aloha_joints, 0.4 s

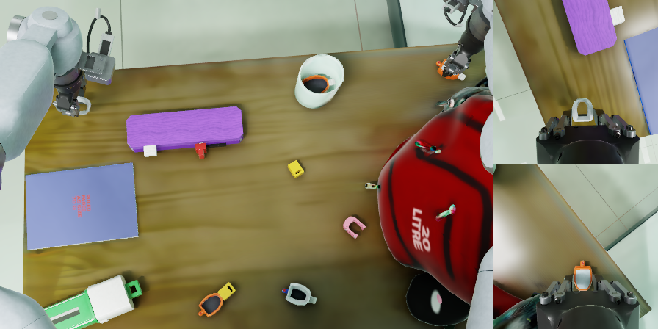R joints -151 -68 48 24 83 -20 -67, 646 -419 14, 4 4 -100, 78 -62 0, 33. L joints -42 -60 112 -59 -31 2 57, 615 329 50, 4 10 -99, -96 28 -1, 36. Camera 121 43 1229, 28 -2 -96, -9 -100 0
[-0.740, -1.047, 1.963, -1.029, -0.533, 0.029, 0.996, 0.41, -2.642, -1.183, 0.839, 0.423, 1.452, -0.347, -1.164, 0.36]

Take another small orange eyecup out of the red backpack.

[-0.857, -0.845, 1.917, -1.487, -0.631, 0.399, 0.898, 0.00, -2.655, -1.189, 0.837, 0.395, 1.449, -0.346, -1.187, 0.00]
